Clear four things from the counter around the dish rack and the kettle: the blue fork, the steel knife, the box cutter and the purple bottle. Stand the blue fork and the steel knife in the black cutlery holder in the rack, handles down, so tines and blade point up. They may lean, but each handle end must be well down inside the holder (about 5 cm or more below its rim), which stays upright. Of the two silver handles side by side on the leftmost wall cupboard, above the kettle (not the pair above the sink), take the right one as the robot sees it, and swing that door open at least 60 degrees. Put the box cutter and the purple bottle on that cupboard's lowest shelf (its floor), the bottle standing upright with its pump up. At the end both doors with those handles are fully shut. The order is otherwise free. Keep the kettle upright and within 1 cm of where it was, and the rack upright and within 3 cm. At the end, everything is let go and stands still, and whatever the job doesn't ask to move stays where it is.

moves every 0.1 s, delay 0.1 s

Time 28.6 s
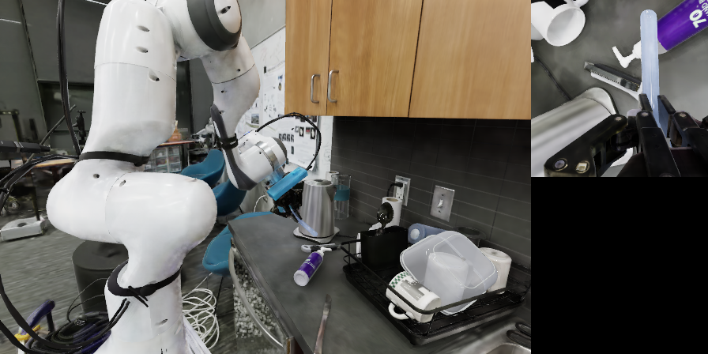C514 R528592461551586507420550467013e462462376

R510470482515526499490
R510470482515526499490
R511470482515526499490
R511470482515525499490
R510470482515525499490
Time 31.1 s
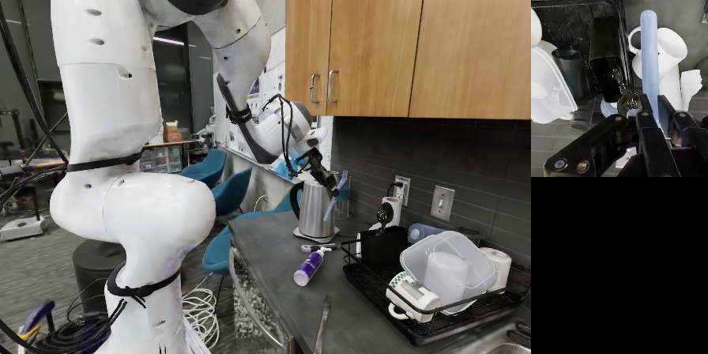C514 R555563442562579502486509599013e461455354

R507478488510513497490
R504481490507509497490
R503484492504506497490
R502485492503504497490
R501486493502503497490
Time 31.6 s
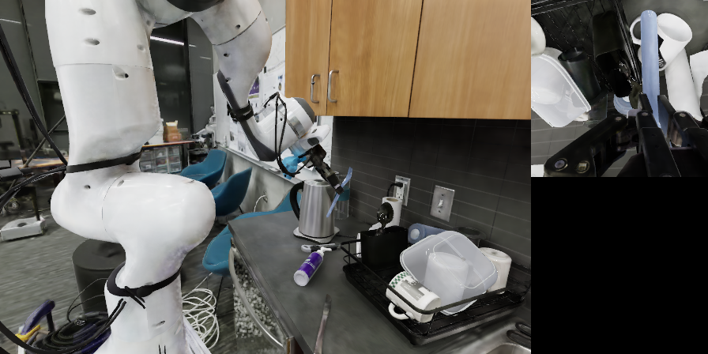C514 R557561441563578502495502600013e461455352

R501486493502503498490
R501486493502502498490
R500487494
R499491495
R498496496
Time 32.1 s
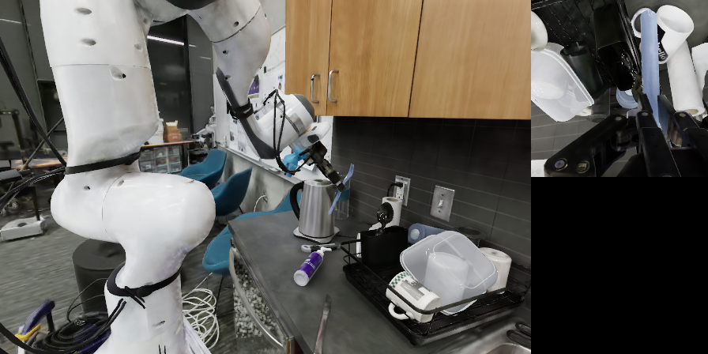C514 R558557439564576502497500600013e460455350

R497501497
R498503499
R499503500
R501502501
R501501502
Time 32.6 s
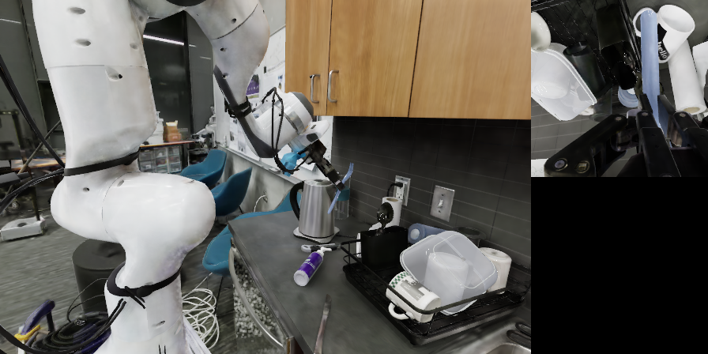C514 R556557438564577502497500600013e460455349

R501501502
R501501502
R501501502
R501501502
R501501502
R501501502
R501501502
R511500504496502495490
R521500505493503491490
R533500508488505485490
R542500513485506482490
R546501517484507480490
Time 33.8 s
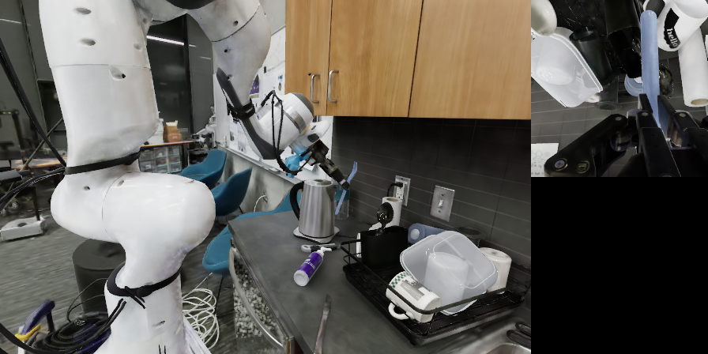C514 R563556437572569494501508600013e461456354

R549502520483507479490
R547503520484507479490
R545503519485506480490
R535511514488505484490
R526519509490504487490
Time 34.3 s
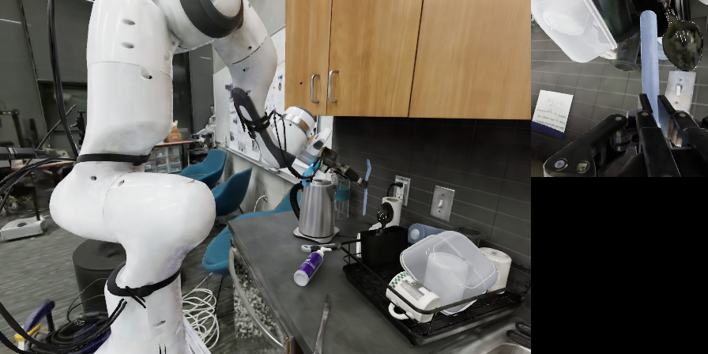C514 R579556440586547477512525596013e465461372

R516525503494503492490
R508528499496502495490
R504531496497501497490
R502533494496500497490
R501537492496500498490
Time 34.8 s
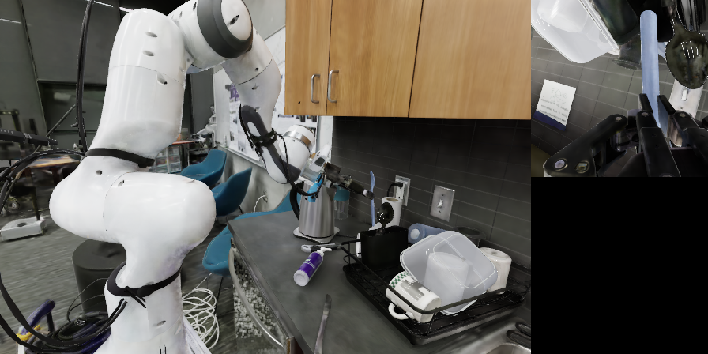C514 R582567440588539474515529594013e468467383

R499539491496500498490
R499533492496500499490
R499529493496500499490
R499524495497500499490
R499521496
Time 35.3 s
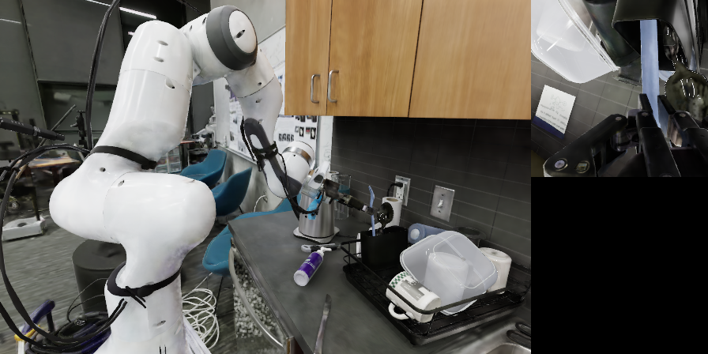C514 R582578437589537472516532593013e470472388

R499518496497500499490
R499513498
R499512498
R499511499
R498511499497500499490
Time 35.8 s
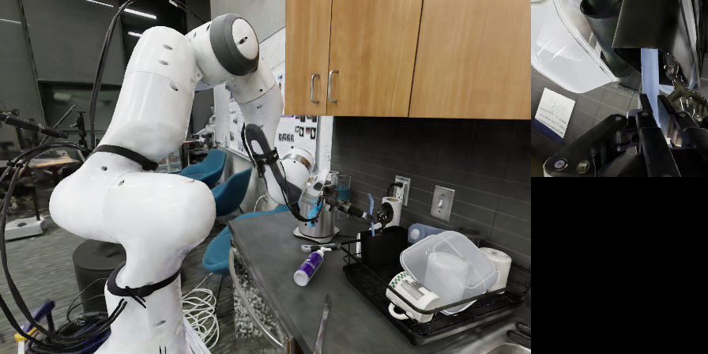C514 R582582436589536472516534593013e470474391

R498513499497500499490
R498513500497500499490
R499511500
R499507501
R500504501
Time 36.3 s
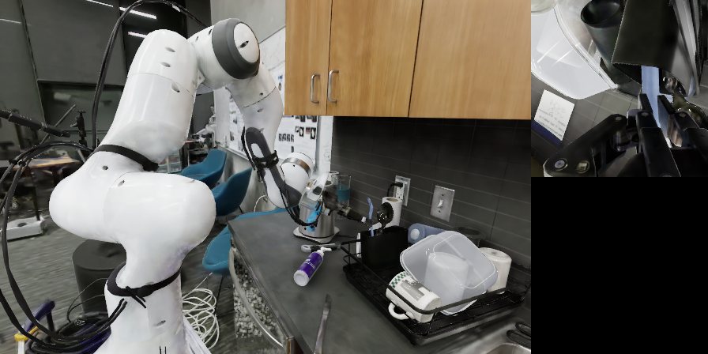C514 R581586435589536471515536592013e471475392

R500502502
R500502502
R500502502
R500502502
R501502501
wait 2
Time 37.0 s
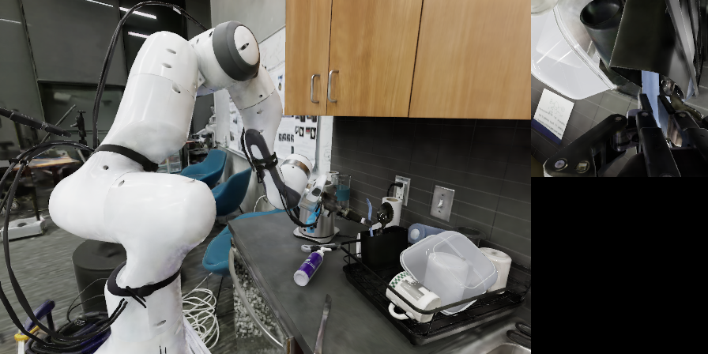C514 R581586436589534471516536592013e470476393

hold
hold
hold
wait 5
R499500500500500501523
R499500500500500501523
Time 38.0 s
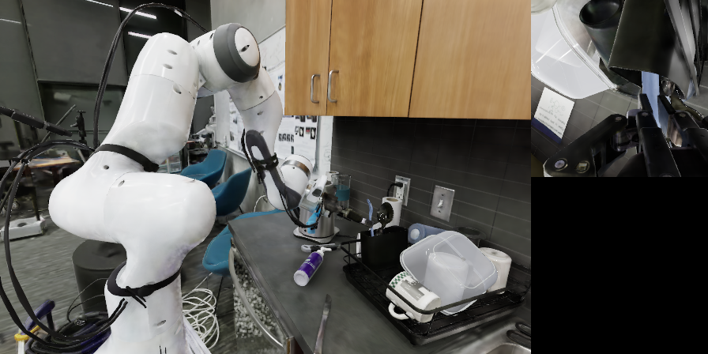C514 R581586436590534471516537592013e471477394

R499500500500500501523
R499500500500500501513
hold
hold
hold
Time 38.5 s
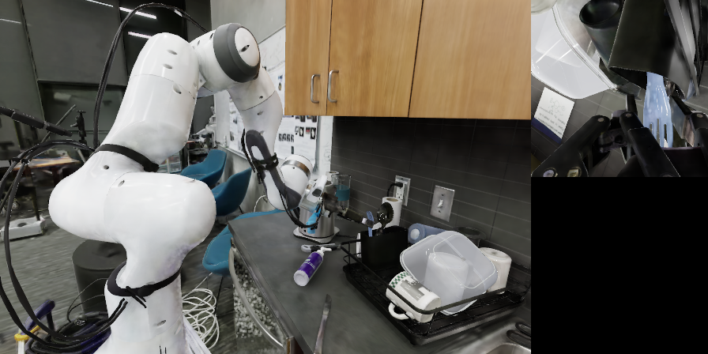C514 R581586436590534471516537592036e470476394

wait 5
R489493502
R480486505
R472471508505501502500
R467458506510503504500
R466447502515506507500
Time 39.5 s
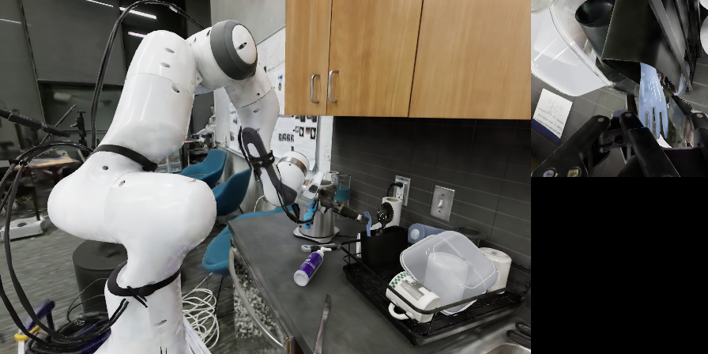C514 R577582440589537472516532593036e468473390

R468440498518508510500
R469438496520509511500
R470439496520509512500
R472447496518508511500
R475455496516508510500
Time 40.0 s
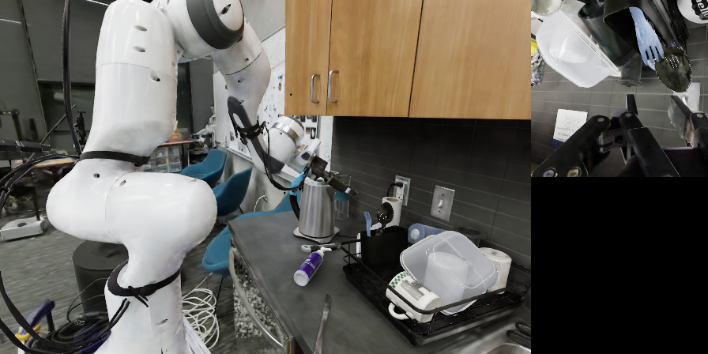C514 R567559443579555474524510596036e463462374

R480467496513507507500
R483475495509506505500
R488487494504504503500
R492495493501503501500
R494500493
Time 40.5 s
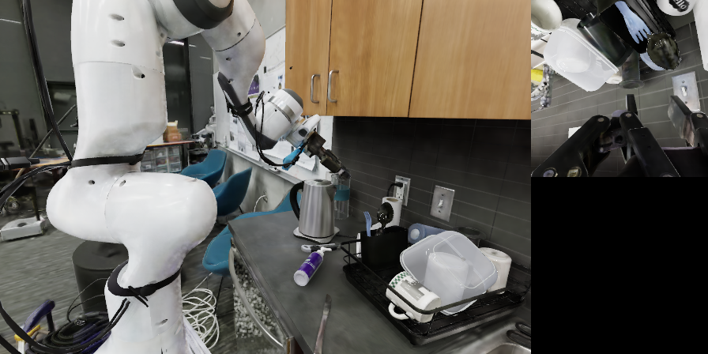C514 R563549444573565478529499596036e461458363

R496502493
R496501493
R496500493
R497500494
R498500496
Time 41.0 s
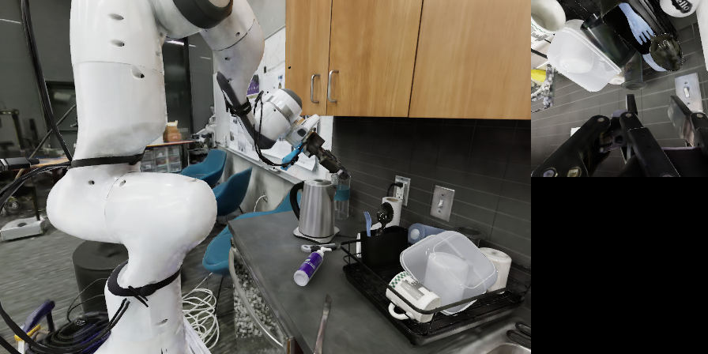C514 R562550443573564477530501595036e461457363

R499499497
R500499498
hold
hold
hold
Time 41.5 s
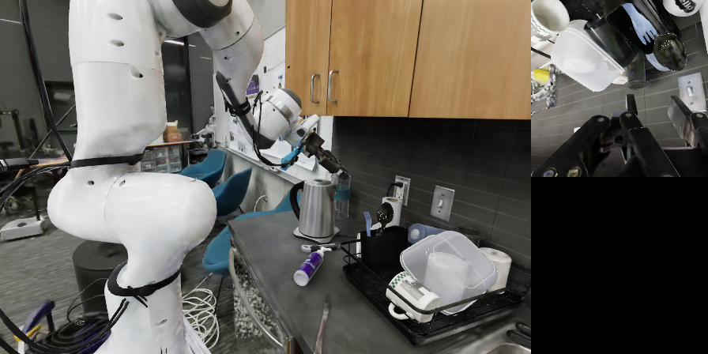C514 R562549442573564476531500595036e461457362

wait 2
R501501500e500500501
R501503498498499501500e501500501
R501506496496498503500e501500501
R500510492494497505500e502501501
R500515489491495508500e502501501
R499519486489494511500e503501502
R499523484488492513500e504501502
